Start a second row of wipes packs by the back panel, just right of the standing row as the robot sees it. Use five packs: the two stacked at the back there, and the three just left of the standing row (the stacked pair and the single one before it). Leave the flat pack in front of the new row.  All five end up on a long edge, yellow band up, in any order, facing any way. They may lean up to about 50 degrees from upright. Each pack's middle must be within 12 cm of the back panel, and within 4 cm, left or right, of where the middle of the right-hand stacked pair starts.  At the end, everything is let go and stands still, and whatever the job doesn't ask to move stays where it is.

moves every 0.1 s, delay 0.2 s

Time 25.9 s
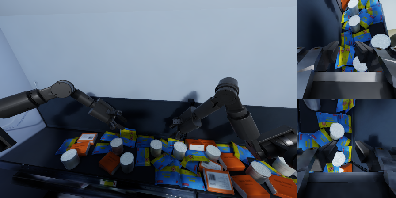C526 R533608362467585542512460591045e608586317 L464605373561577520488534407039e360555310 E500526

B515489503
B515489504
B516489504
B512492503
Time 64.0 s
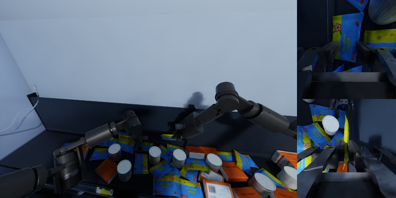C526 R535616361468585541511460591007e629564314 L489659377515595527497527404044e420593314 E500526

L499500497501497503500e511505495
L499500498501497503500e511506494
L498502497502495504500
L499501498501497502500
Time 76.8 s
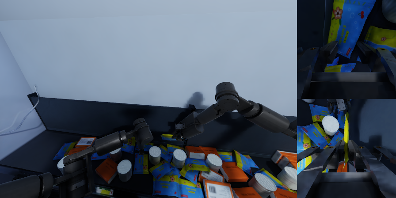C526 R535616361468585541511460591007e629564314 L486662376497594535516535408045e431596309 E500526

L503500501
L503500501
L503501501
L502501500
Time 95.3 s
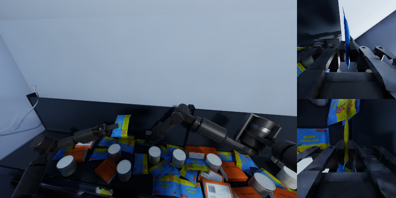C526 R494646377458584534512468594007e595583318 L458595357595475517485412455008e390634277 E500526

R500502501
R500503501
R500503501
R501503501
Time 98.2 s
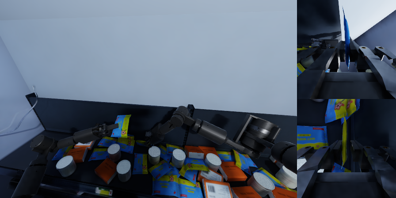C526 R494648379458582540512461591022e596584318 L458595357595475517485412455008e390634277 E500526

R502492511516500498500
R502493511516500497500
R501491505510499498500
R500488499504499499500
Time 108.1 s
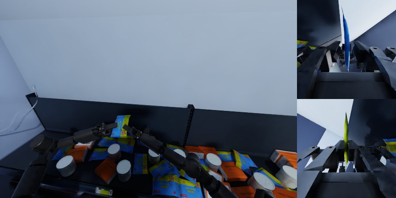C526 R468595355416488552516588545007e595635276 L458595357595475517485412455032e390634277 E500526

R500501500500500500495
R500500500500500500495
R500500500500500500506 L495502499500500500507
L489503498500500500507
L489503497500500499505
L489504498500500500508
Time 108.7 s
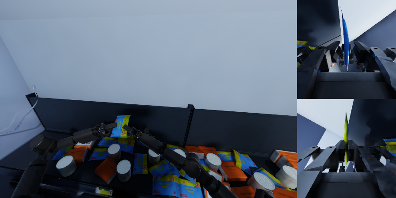C526 R468595355416488552516588545007e595635276 L457595357595475517485412455035e390634276 E500526

L488504498500500500507
L489503498500500500505
R504502500503498495500 L489503501503502506500
R509503501506496490500 L488505504506503511500
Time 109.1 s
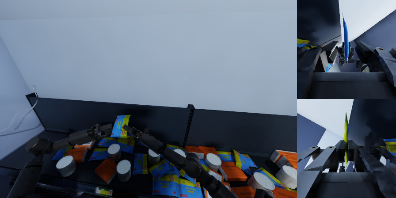C526 R468595355416488552516588545007e596635277 L452597356595475517485412455043e387633276 E500526

R509503502505496490500 L490504504505503510500
R509504502505496490500 L490504504505503511500
R510505502506495488500 L489505505507503512500
R509503502505496490500 L490504505506502510500
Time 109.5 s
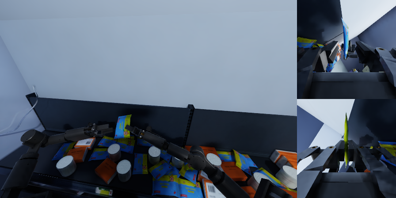C526 R471596356412496547524582552007e603630284 L447598357598486512494414450043e379628282 E500526

R509503502505496490500 L490504505505502511500
R510505503506495488500 L489506505506503512500
R509504503505496490500 L491505505505503510500
R508504502505496491500 L492506505505503510500
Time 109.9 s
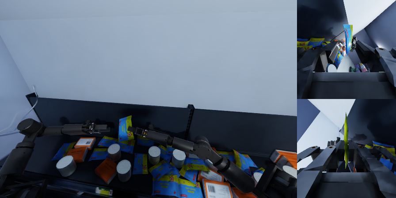C526 R474597356409507541533573560007e611621293 L443601359600503507507419442043e372620288 E500526

R509505503507496489500 L490507505507503512500
R508504503505496490500 L491505505506502511500
R508505503505496490500 L491506505505502510500
R509507503506496489500 L490509506506503512500
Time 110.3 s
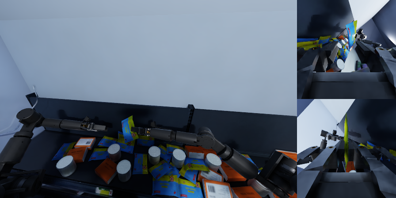C526 R478599357408517536539561569007e617612300 L439603361598519504517426435043e367612294 E500526

R508505504505496490500 L492508505505503511500
R507505504505496490500 L492507505505503510500
R508507504506495489500 L491509506507503512500
R506506503505496490500 L493507505506502510500
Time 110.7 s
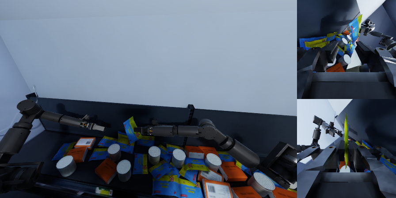C526 R482602359410530532543547577007e619603306 L435607364593536502526436428043e364604299 E500526

R506506503505496490500 L493508505505503510500
R507508504506495489500 L492511506506503512500e493483507
R506506504505497491500 L493508505505502510500e494487504
R506506503505496490500 L494509504505503511500
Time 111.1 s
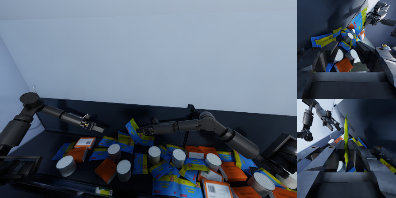C526 R485605360413540529544535583007e619597309 L432611366587549502532446422043e363599302 E500526

R506508504506495488500 L493511506506503513500
R505507503505496491500 L494509505505502510500
R505507503505496491500 L495510505506503510500
R506510505506496488500 L494512506507504512500
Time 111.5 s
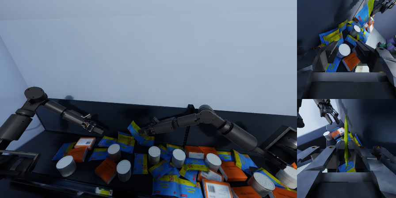C526 R487607362418551528543521588007e618590313 L429615368577563503537458417043e362593304 E500526

R504507504505496490500 L495509505505502510500
R504506504505496491500 L496510504505502510500
R505509505506496489500 L495512505506503512500
R503508504505496490500 L495510505505503510500
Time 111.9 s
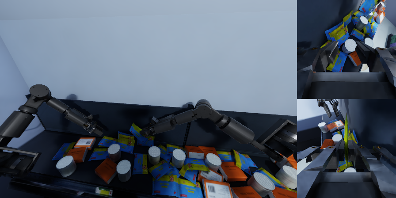C526 R489611363425561527539507592007e615584315 L426619370566575506540472413043e362591306 E500526

R503508503505496490500 L496511505505503510500
R504509504506495489500 L496512505506503512500
R503508504505496490500 L497510504505503511500
R503508504505496490500 L497511504505503511500
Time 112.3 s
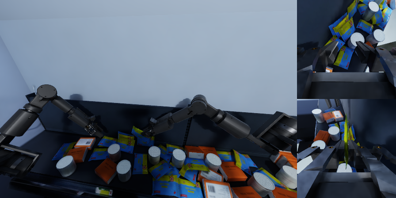C526 R491615365434570528533493594008e610579318 L424624372553584510540486409043e363589307 E500526

R503509504506495489500 L496513505507503512500
R502508504505496490500 L497510505506502510500
R502508504505496490500 L497511504505502510500
R502510504506496489500e483494502 L497513505506503512500
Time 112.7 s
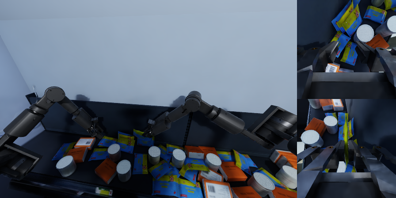C526 R492619367444577530525481595008e605574319 L422629374538591516536501407043e365589308 E500526

R501508503506496491500e485497501 L498511504505503510500
R501509504504497493500 L498510504505502510500
R502512505503498494500 L498512504505503511500
R501511505503498495500 L498512503505503510500
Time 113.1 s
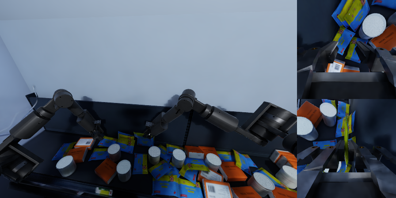C526 R493622369453582534516470594008e599571320 L421633376524595522532514406043e367589309 E500526

R500512505501499497500 L498511503505502509500
R500513504 L499511503505502510500
R500513504 L499510503505503510500
R500510503 L499507502503502507500
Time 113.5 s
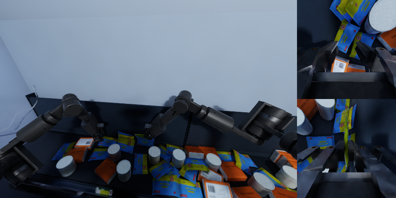C526 R494627371458583535512466593008e596571320 L420638378508595529524527407043e369591310 E500526

R500504501 L499508502502501504500
L499510503502501503500
L499510502
L500509502501500502500
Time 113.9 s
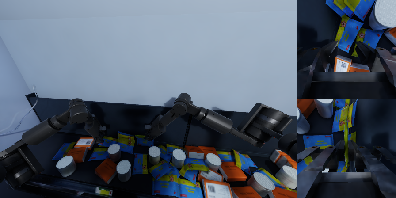C526 R494630372458583535512466593008e596572320 L420641379502594533520532407043e371592310 E500526

L500508502
L500507502501500502500
L500507501
L500506501
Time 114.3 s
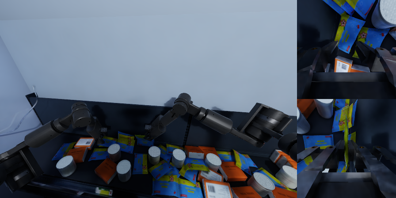C526 R494630372458583535512466593008e596572320 L420645380499594535518534408043e371594310 E500526

L500506501
L500505501
L500505501e504508498
L500504501e504509498
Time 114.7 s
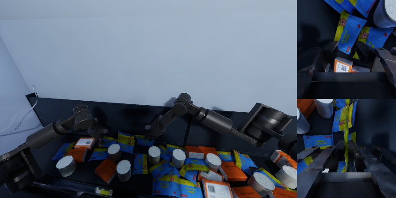C526 R494630372458583535512466593008e596572320 L420647380498594535518535408043e372595310 E500526

L500504500
L500504500
L500504500
L500504501
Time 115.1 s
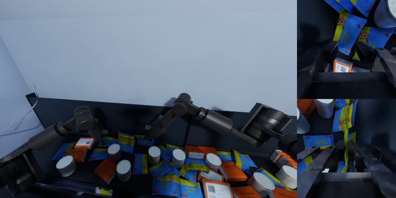C526 R494630372458583535512466593008e596572320 L420649381498594535518534408043e373597309 E500526

L500504501
L500504500
L500505501
L500505501
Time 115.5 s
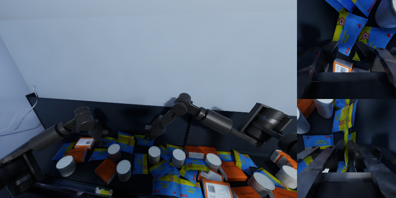C526 R494630372458583535512466593007e596572320 L420650381498594535518534408043e373597309 E500526

L500504500
L499502500
hold
Le503505499
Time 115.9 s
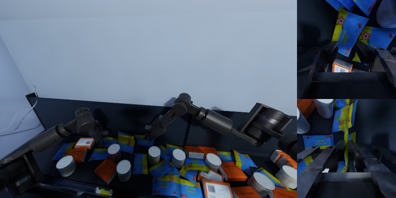C526 R494630372458583535512466593007e596572320 L420652381498594535518534408043e373598308 E500526

Le503505499
hold
hold
hold
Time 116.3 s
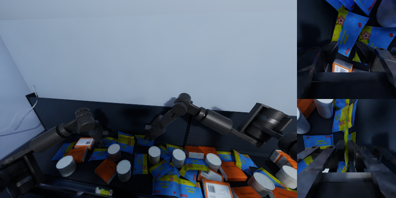C526 R494630372458583535512466593007e596573320 L420652381498594535518535408043e374599308 E500526

R500506502499500501500
R500512502498500501500
R500512502
R500511502498500500500
R501513503497500500500
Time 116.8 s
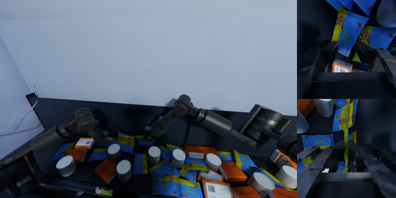C526 R494633373457584534512468594007e596574320 L420652381498594535518534408043e374599308 E500526

R501511502
R500511501498500501500
R500513502497500501500
R501511502
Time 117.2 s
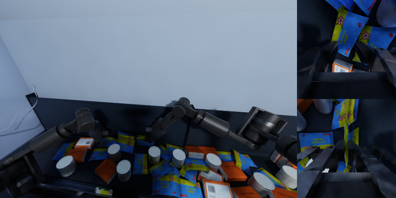C526 R494638374457585532512471595007e595576319 L420652381498594535518534408043e374599308 E500526

R500511502497500500500
R500513503497500500500
R500511503
R499509501
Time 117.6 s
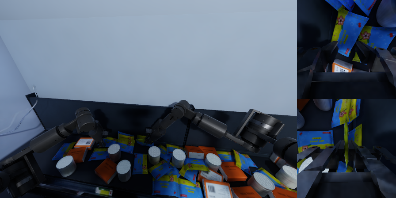C526 R495643375457586528512475596007e594579319 L420652381498594535518534408043e374599308 E500526

R500509500
R501509500
R500509501
R500506501499500500514
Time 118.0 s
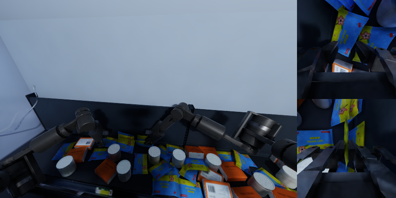C526 R494646375456586527512476596007e593581318 L420652381498594535518534408043e374599308 E500526

R500502500
hold
R500501500500500500493
R500501500500500500492
